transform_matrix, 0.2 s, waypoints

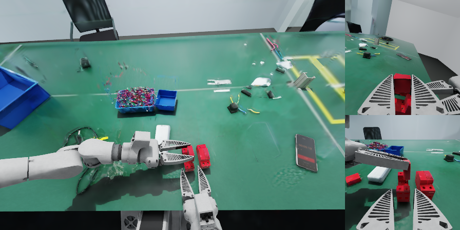R 407 -154 50, 85 15 -50, 18 -98 0, 54. L 469 -140 106, 12 -97 -23, -95 -18 26, 45. Camera 305 -114 630, 53 6 -85, 5 -100 -5
right matrix: 0.494 0.175 0.851 0.407 0.089 -0.985 0.151 -0.154 0.865 0.001 -0.502 0.050; gripper: 0.054
left matrix: 0.292 -0.949 0.115 0.469 -0.190 -0.176 -0.966 -0.140 0.937 0.260 -0.232 0.106; gripper: 0.045

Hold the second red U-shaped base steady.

right matrix: 0.492 0.176 0.853 0.411 0.087 -0.984 0.153 -0.152 0.866 -0.001 -0.499 0.045; gripper: 0.055
left matrix: 0.293 -0.949 0.114 0.469 -0.191 -0.175 -0.966 -0.140 0.937 0.261 -0.233 0.106; gripper: 0.035
